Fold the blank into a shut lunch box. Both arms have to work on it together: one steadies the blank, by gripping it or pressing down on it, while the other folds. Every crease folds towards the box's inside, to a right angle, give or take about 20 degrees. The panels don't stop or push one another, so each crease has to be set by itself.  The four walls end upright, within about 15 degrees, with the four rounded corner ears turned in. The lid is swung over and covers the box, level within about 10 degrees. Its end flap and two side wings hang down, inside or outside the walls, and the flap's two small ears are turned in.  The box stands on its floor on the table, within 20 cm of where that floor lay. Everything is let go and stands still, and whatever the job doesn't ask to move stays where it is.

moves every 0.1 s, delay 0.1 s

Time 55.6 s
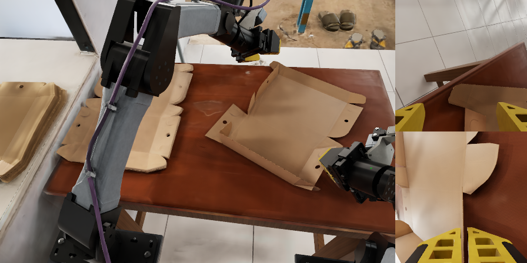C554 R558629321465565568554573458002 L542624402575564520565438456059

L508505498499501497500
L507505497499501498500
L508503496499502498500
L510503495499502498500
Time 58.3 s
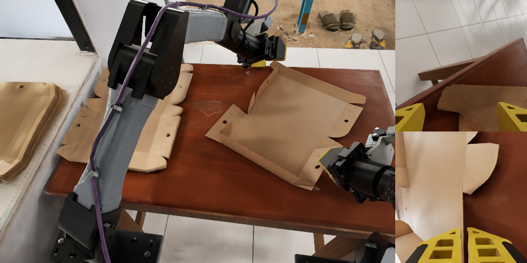C554 R558629321465564568554573458002 L546628400576563516563436456059

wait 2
L505500501500501500500
L510502502501502499500
L513501499
L514499496501503500500
L514499492500503500500
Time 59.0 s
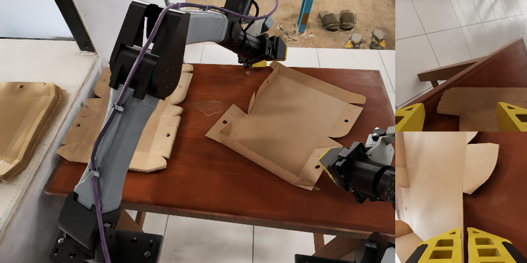C554 R558629321465564568554573458002 L547628400577562516562435455059

L514498491500503500500
L512496492
L510494492500503500500
L510490491
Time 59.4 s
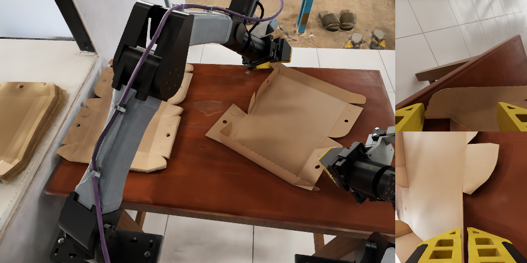C554 R558629321465564568554573458002 L550628398577562514561436454059

L509486490501503500500
L509484489501503500500
L509482487501503500500
L509481487501503500500
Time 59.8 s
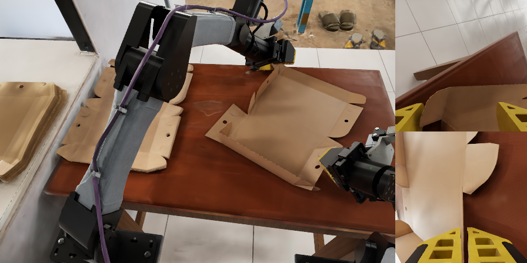C554 R558629321465564568554573458002 L552628396577562513560436453059

L508479486501503499500
L506479487
L505479488
L505479490
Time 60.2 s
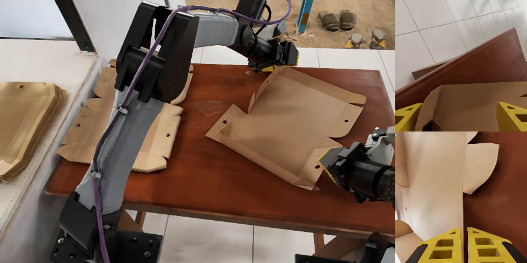C554 R558629321465564568554573458002 L553628394577562512559435452059

L505479492
L505479492
L505479492
L504479493
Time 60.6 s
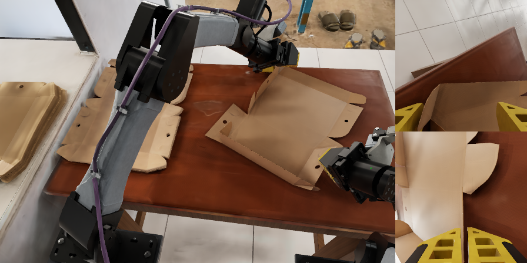C554 R558629321465564568554573458002 L553628393577562512559436452059

L503481495
L495483501501499499500
L488490506500498500500
L482496510500496501500
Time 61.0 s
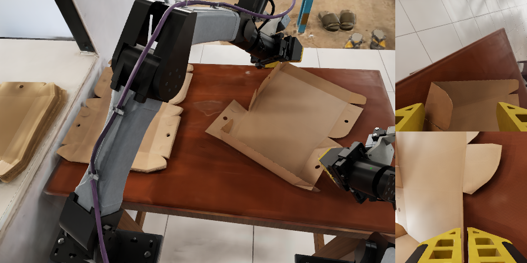C554 R558629321465564568554573458002 L554622392578561512558436450059

L479501513499496501500
L479503513499496501500
L479502516499495501500
L479501517500495500500
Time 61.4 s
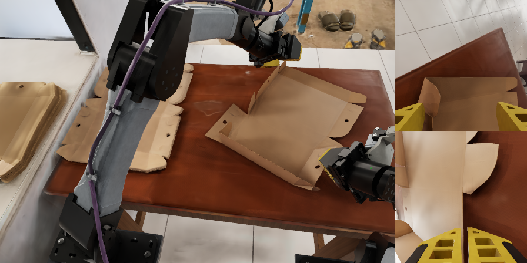C554 R558629321465564568554573458002 L552622392578562512559435452059

L480499517501495500500
L480498517501495500500
L481497517501495500500
L483497516501496500500
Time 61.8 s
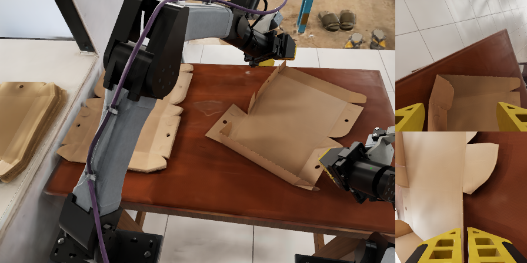C554 R558629321465564568554573458002 L549621393577562513560435453059

L486499514501496500500
L488500512501497500500
L489500512501497500500
L489500512501497500500
